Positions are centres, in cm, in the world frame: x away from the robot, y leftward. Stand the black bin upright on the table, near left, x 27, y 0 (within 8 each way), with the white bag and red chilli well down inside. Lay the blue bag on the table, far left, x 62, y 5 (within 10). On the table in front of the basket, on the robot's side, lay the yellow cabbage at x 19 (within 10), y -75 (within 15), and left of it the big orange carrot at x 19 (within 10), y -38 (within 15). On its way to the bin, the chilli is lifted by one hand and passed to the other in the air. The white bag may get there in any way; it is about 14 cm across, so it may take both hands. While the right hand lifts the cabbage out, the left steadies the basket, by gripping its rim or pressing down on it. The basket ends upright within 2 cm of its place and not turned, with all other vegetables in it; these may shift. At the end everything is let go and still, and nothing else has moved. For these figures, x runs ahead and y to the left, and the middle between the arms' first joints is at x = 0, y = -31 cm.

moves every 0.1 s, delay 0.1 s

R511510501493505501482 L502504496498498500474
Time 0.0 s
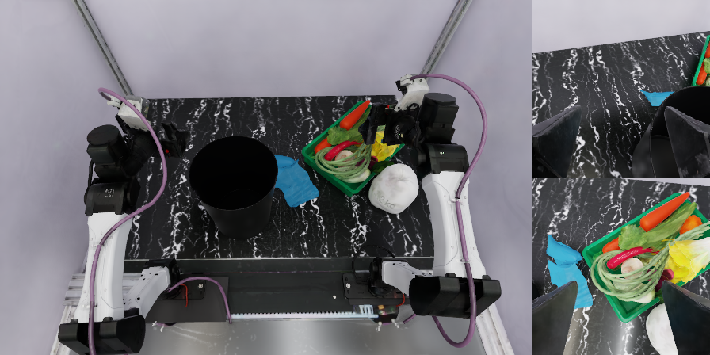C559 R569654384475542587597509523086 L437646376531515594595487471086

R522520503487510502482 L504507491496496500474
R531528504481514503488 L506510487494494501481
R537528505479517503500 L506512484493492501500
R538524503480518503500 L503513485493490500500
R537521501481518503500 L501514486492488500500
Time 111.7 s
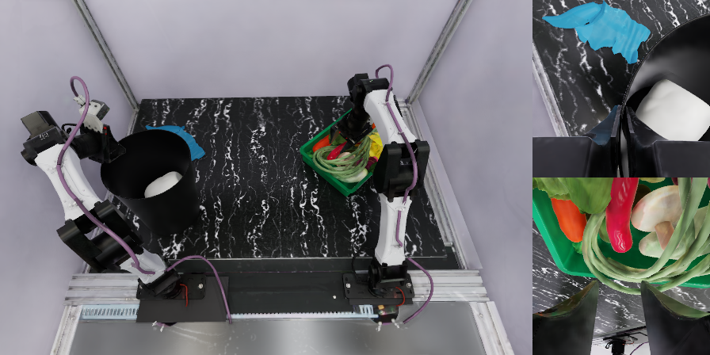C559 R556705404491599510567513427043 L393673381537557574592492461006

L501503499
L501503499
L501503499
L501503499
L501503499
L501503499
L501502499
L501502500
L500502500
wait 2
L499501502
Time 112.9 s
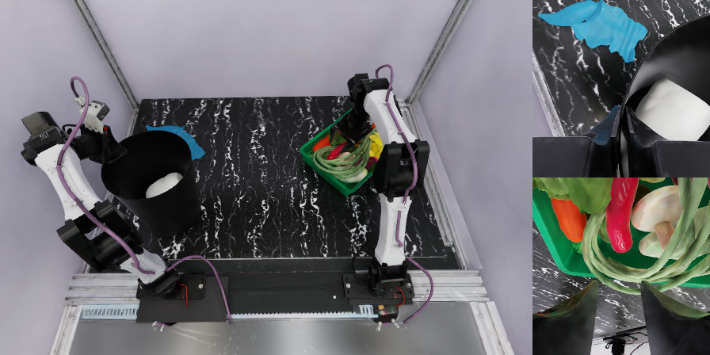C559 R556705404491599510567513427043 L394673380538557573591490461006

L499501502
L499501501
L499501501
L499501501
R498512501500502500500 L499501501500500500540
R497523502500503500500 L499501501500500500540
R496532502499505501500 L496487498504500499540
R495528504501505501500 L493474495508500499521
R495520508503505501500 L491465493511500499517
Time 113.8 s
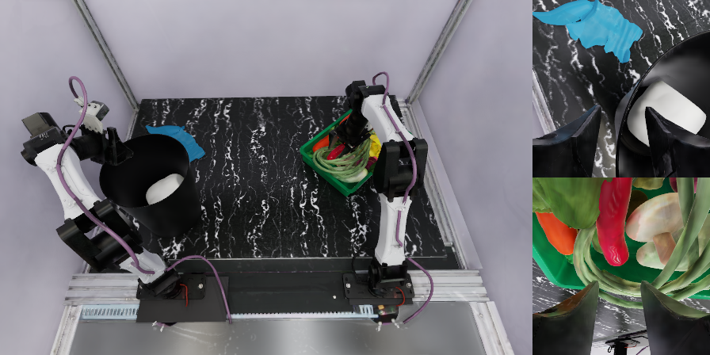C559 R556714404492599507564511424043 L394673379540555573591484462054

R496512508504503500500 L493467496511501502510
R496509506503503500500 L496467497512502503500
R496509504 L498470497511503503500
R496510502 L496469497511502504500
R496509501501501500500 L495468497511502506500
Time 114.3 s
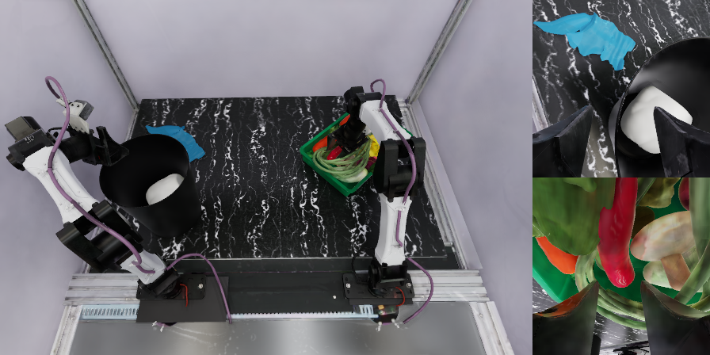C559 R555719406491599511561514422043 L393665377542547578591480463064

R496509500 L496473498510502506500
R496509499500501500500 L497475498509502506500
R496508499 L496477498509502507500
R495507499 L496477498509502507500
R495508499499501500500 L496477498509502507500
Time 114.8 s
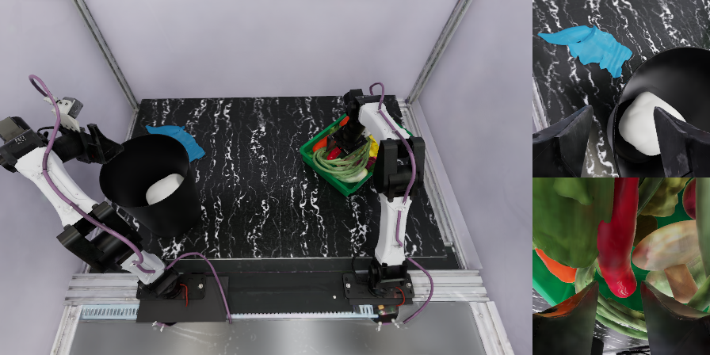C559 R555721407491599512559515421043 L392661376543542580590479462064

R495507498 L496480499508502508500
R496506497 L496483500507502508500
R496505496 L497487501506502509500
R496503496 L496488501505501509500
R496503496 L495489501505501509500
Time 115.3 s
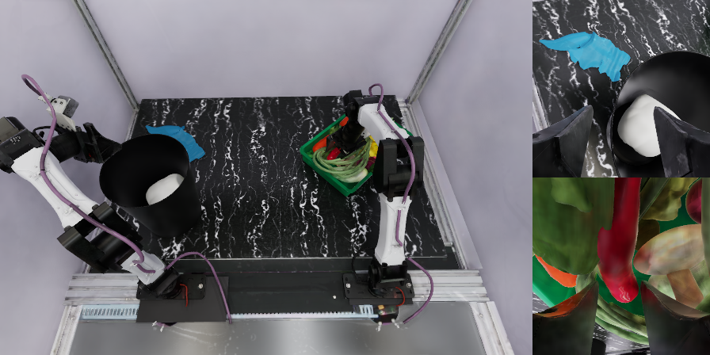C559 R555722407491599512558515420043 L392658375544539581590479461064

R497503496 L495489501505501509500
R497502497 L496490501505501508500
R498501498 L497494500503500506500
L498497500502500504500
L498497500
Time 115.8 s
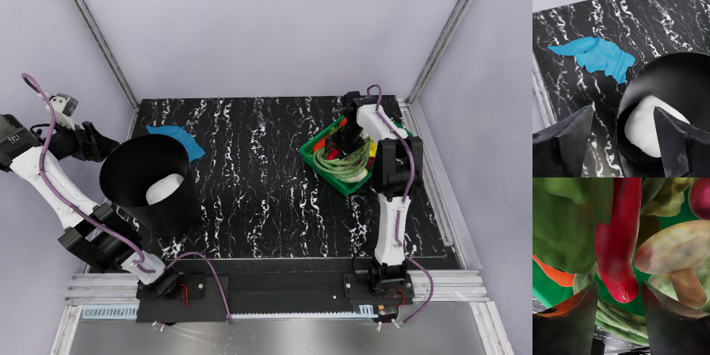C559 R554723406491599511559514420043 L392656376543539581590486459064

L499497499
L499497499
L499498500
hold
hold
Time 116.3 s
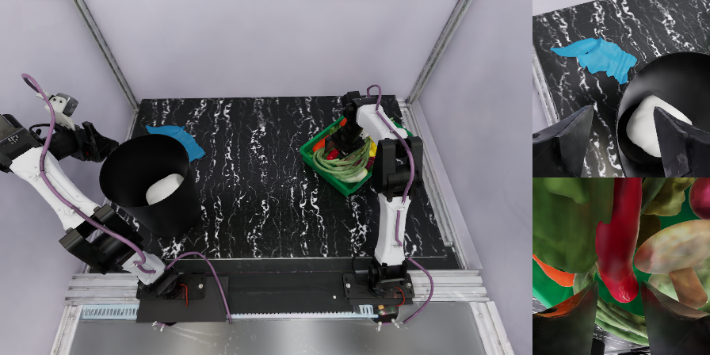C559 R554723406491599511559514420043 L392655375543538582590488459064

hold
hold
hold
hold
R501500500500500500460
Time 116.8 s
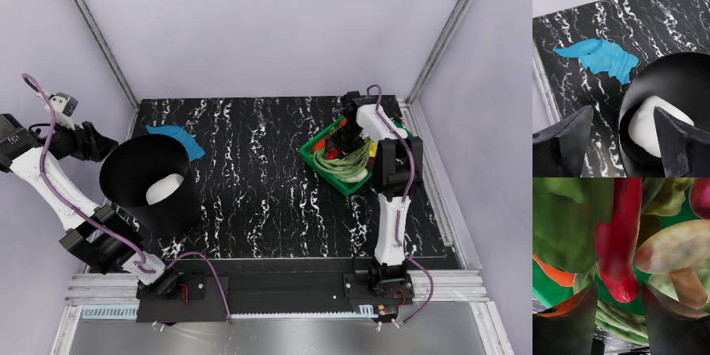C559 R554723406491599511559514420043 L391655376542538582590489459064

R501500500500500500460
R501500500500500500471
R501500500500500500478
R501500499500500500478
R501500500500500500478
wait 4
R500485498501499500490 L507500501500502498500
R500470496502498500490 L513499503501504498500
R500456494503497500490 L518498504502506497500
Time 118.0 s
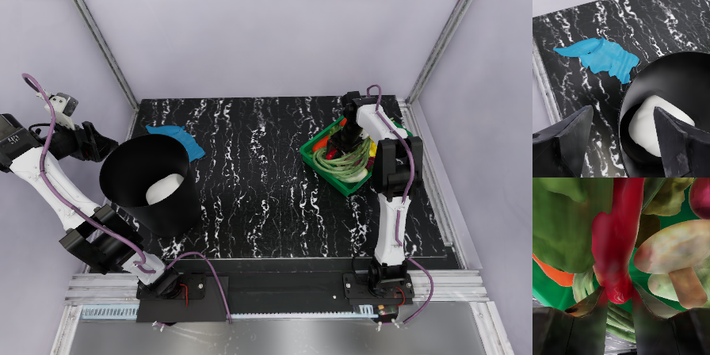C559 R554723406491599510559513420022 L391655376542539582590489459064

R500455496505497500490 L518498504502505497500
R496446496511492501490 L524497504503507496500
R491439496518487501490 L530496504504509496500
R486436497523483502490 L538495505505512495500
R481440497525480503490 L541495505505513494500
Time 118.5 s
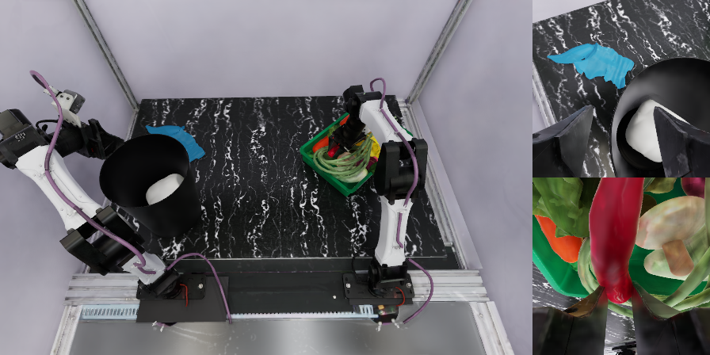C559 R554713404491599514563517424022 L396654378546537580588490454064

R479449501527479503490 L541495505505513493500
R479458505527478504490 L540495505505513493500
R479463506527478504490 L540495505505513493500
R478460509529478504490 L539494505505513493500
R476456510530478504490 L539494505505513493500
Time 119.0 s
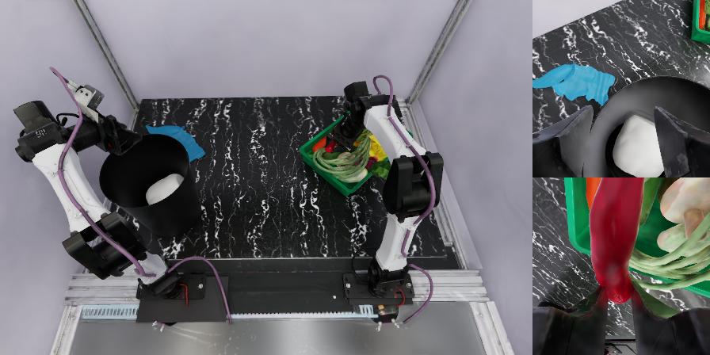C559 R548702401483593532577533445022 L409652381559532575580490441064

R475452510532477504490 L539494504505513493500
R475451510532477505490 L539496504505513493500
R475452509532477505490 L539496504505513494500
R476452509532477505490 L538496504505512494500
R475451509532477505490 L538495504505512494500
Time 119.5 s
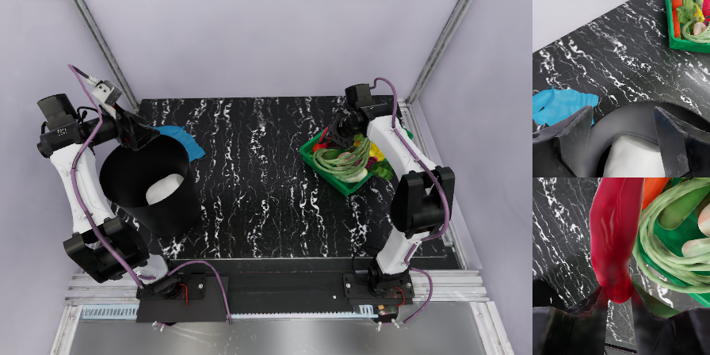C559 R542694400470582549584547474022 L422651384570525567571490430064

R474450508532477505490 L538496504505512494500
R473449507533477505490 L537496504505512495500
R472449506533477505490 L537497504504512495500
R472450505534476505490 L536498504504511495500
R471449505534476505490 L536499504504511495500
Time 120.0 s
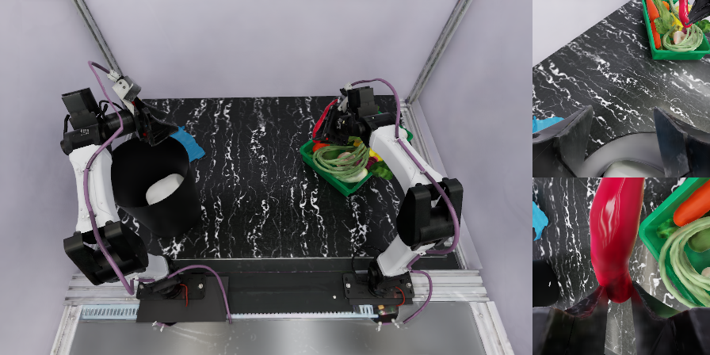C559 R534686400453565559584553509022 L436649387579518558560492420064

R470450504534476505490 L536500504504510495500
R469450503534476505490 L535499504504510496500
R468450502535476505490 L535499504504510496500
R468451502535476505490 L534500505504509497500
R467451501535476506490 L534505506503508497500
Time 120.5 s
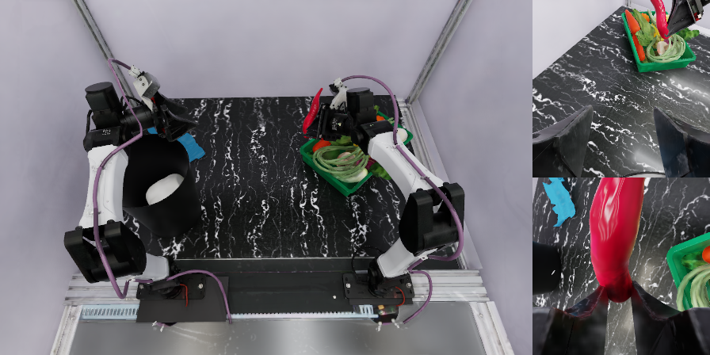C559 R527680401438550560577551538022 L448648389586512550550494414064

R466451500535476506490 L533509508501508497500
R466453499535476506490 L532512511500507497500
R464457499535476506490 L531514513500506497500
R464462500535476505490 L531514512500505497500
R463468501534476505490 L531513511501505497500
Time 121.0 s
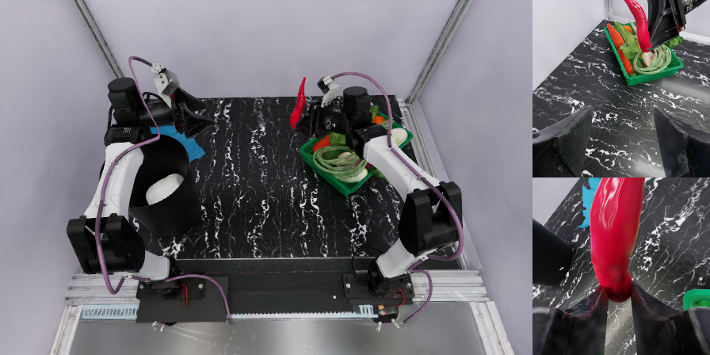C559 R515671401420527553560538570022 L462648391592507538538497408064

R462475501532477505490 L531511512501505498500
R463478500530478505490 L529511512501504498500
R466478499529480504490 L526512511500503498500
R471477498527483504490 L522509510501502498500
R480476498522487504490 L515506507
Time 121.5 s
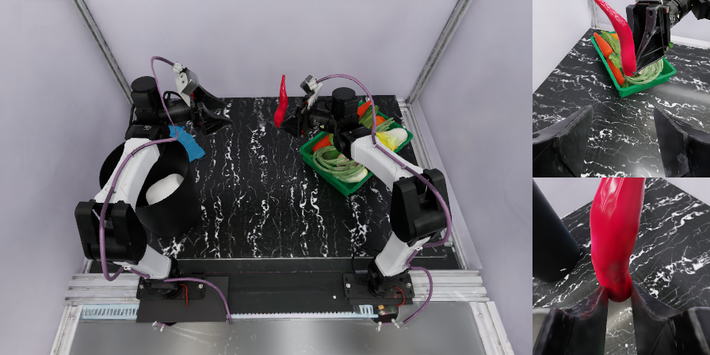C559 R505671401410515540543524587022 L472650393595504531531498405064

R483474499521489504490 L512506507500501499500
R485473500519490504490 L511507507
R484474500519490504490 L512508507499501499500
R483474500518491504490 L513507506
R484472500518491504490 L512504506501501499500
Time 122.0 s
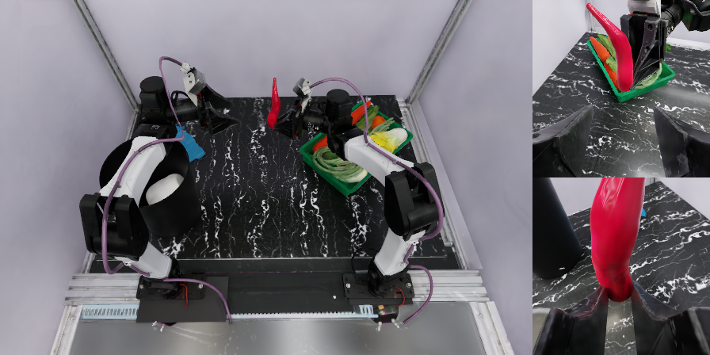C559 R500672401406510532534515593022 L476651394596503528528499404064

R484471500519491504490 L512503506
R486470500518492504490 L511503506
R490472500516494504490 L508502505
R492474499514495504490 L505501505
R494474500512496504490 L503500505
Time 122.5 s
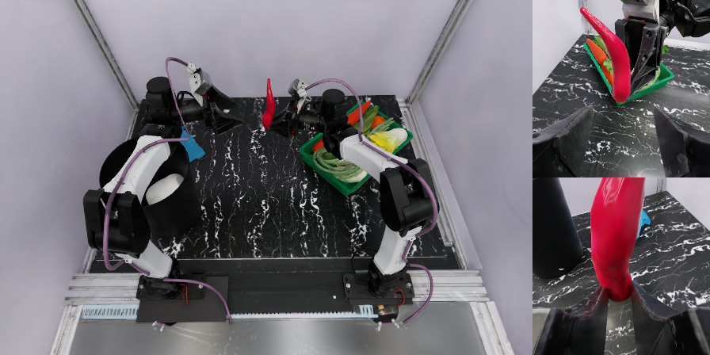C559 R497671401404506528528509596022 L479652395596502526526499404064

R495475500512496504490 L503500505
R495476500511497503490 L503500505
R495479500509497503490 L503500504
R497484500507498502490 L503501502
R498492499504499501490
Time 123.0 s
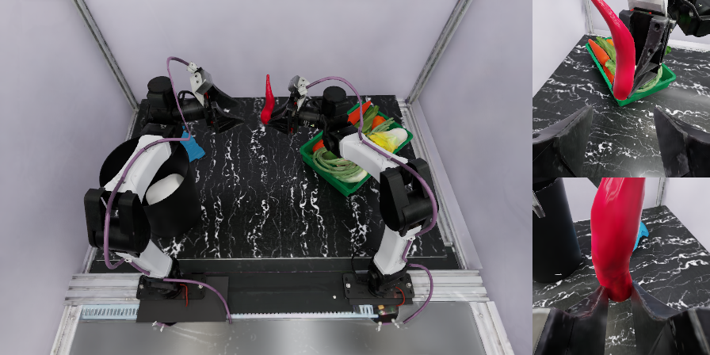C559 R495666401403501525525501597022 L480652396596502527527499404064

hold
R500503500
R501503500
R501503500
R501503500
R501503500
R501503500
R501503500
R501503500
R501503500
R501503500 L515501501
R501503500 L528501502
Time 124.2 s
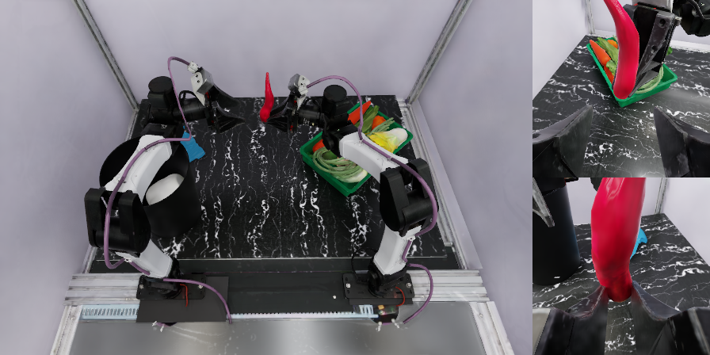C559 R495664401403500524524498597022 L480651396596502528528499404064

R501503500 L536500503
R501503500 L527498505
R500502500 L518496509
R500502500 L514495511501497499500
L515495511
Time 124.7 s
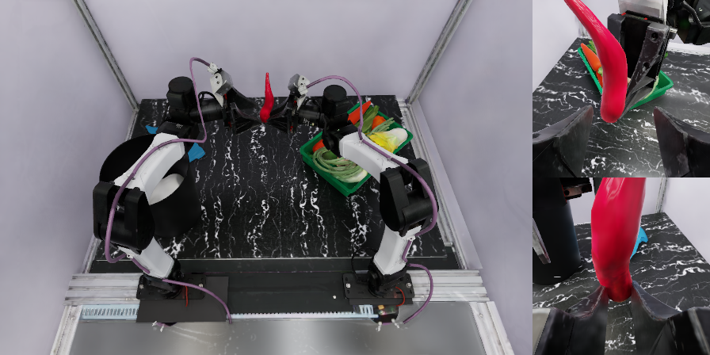C559 R495664401403500524524499597022 L491653396597502525525499403064

L516497509
L513496507
L510494507
L508493506
L508494506
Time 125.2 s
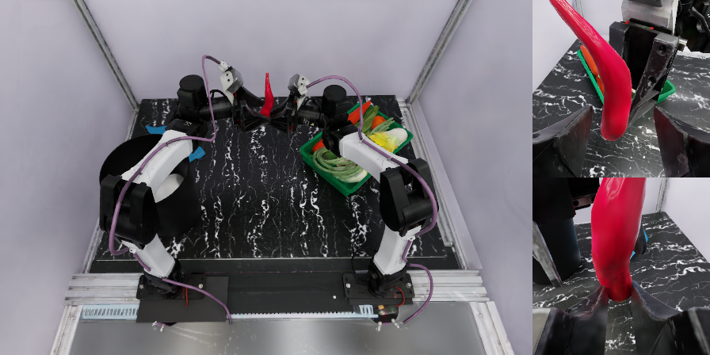C559 R495664401403500524524499597022 L497653398597502526526498403064

L508495506
L507496505
L505495505
L502495504
L500494503
